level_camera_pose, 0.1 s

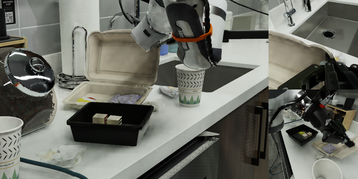R 71 190 1287, -2 44 90, 100 9 -2, 2. Camera 366, 0 25 97, 100 0 0
R518548572498544590600509498002

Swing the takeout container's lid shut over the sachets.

R510549568496529595600503503000
